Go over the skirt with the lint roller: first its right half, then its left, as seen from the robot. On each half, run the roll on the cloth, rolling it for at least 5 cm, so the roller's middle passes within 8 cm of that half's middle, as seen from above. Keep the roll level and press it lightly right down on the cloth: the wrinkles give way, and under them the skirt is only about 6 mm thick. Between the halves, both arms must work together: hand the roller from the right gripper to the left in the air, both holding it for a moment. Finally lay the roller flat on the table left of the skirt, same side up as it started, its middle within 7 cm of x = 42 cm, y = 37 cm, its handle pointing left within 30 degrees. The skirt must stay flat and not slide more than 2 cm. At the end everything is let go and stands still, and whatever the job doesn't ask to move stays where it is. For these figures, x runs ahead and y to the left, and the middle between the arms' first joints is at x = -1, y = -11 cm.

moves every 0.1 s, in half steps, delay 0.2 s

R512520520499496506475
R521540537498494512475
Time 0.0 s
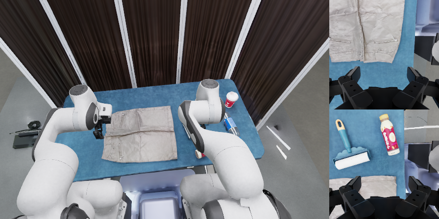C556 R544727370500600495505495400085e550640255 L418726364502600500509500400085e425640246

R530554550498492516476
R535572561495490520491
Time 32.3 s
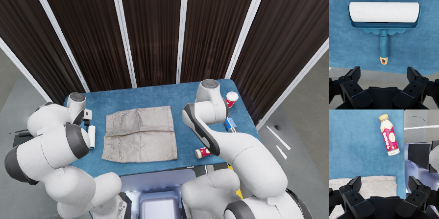C556 R544727370500600496505496400084e565641257 L358760383459591494518501402085e416633298

hold
hold
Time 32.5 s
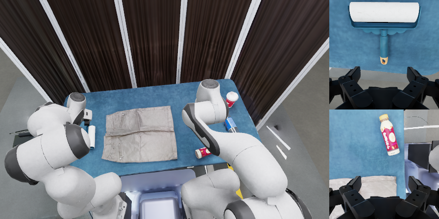C556 R544727370500600496505496400084e565641257 L358760383459591494518501402085e416633298

hold
hold
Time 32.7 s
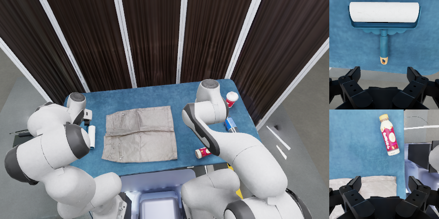C556 R544727370500600496505496400084e565641257 L358760383459591494518501402085e416633298

hold
hold
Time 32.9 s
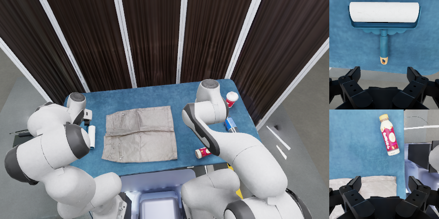C556 R544727370500600496505496400084e565641257 L358760383459591494518501402085e416633298

done
